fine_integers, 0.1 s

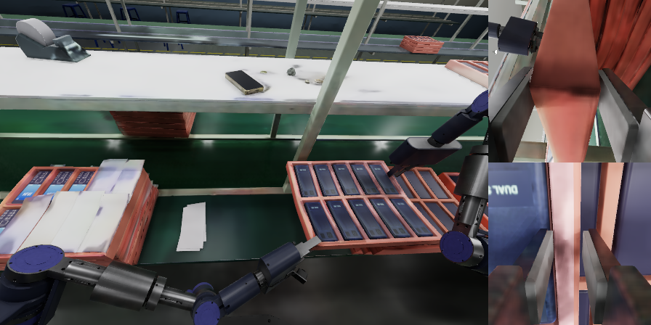R 591 -568 260, 10 -1 -99, 0 -100 1, 18. L 359 -190 241, 43 -90 -3, -9 -1 -100, 35. Camera 203 37 754, 67 -8 -74, -6 -100 5
59123,-56839,25950,31234,-28,1634,1776,35932,-19016,24102,-5509,20162,-20002,3455

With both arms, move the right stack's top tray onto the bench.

59030,-55457,25972,31209,23,1647,486,35983,-17657,24198,-5505,20125,-20012,2376
